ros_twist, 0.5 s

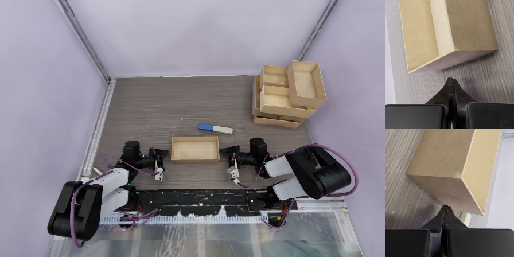R 223 -107 31, 22 89 -39, 39 29 88, 0. L 220 161 35, 34 -83 -44, -58 19 -79, 0. Camera -113 16 856, 49 2 -87, 0 -100 -3

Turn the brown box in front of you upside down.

right_twist: {linear: {x: 0.011, y: 0.020, z: 0.005}, angular: {x: -0.08, y: -0.23, z: 0.04}}
right_gripper: {position: 0.000}
left_twist: {linear: {x: 0.012, y: -0.036, z: 0.002}, angular: {x: 0.11, y: -0.13, z: 0.02}}
left_gripper: {position: 0.000}
